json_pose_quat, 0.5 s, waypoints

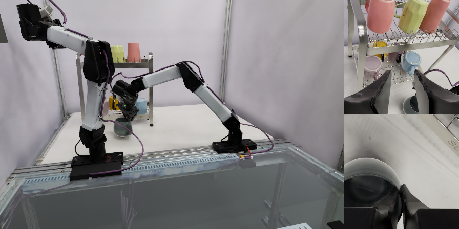R 282 172 73, 62 23 -75, 53 -83 18, 5. L 273 408 472, 87 -50 -1, -47 -83 30, 32. Camera -824 188 469, 92 -22 -31, -23 -97 0
{"right": {"position": [0.282, 0.172, 0.073], "rotation": [0.016, -0.890, -0.292, -0.351], "gripper": 0.005}, "left": {"position": [0.273, 0.408, 0.472], "rotation": [0.284, 0.706, -0.076, 0.644], "gripper": 0.032}}

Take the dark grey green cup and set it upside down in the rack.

{"right": {"position": [0.270, 0.150, 0.144], "rotation": [0.147, -0.889, -0.201, -0.385], "gripper": 0.000}, "left": {"position": [0.255, 0.353, 0.447], "rotation": [0.349, 0.729, -0.007, 0.589]}}
